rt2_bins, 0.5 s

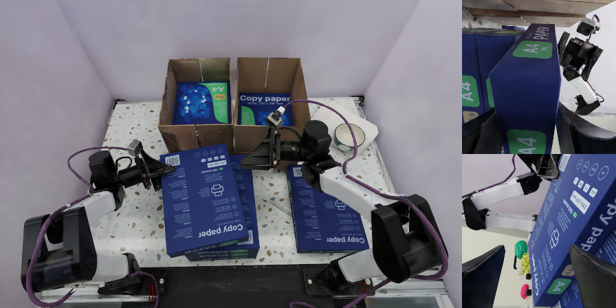R 272 -27 255, 8 100 -3, 36 -6 -93, 79. L 286 192 169, 45 -88 -12, 6 -11 99, 52. Camera -80 -1 851, 54 1 -84, 0 -100 -2

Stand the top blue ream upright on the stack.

0 128 130 115 130 127 150 1 129 128 146 126 115 131 226
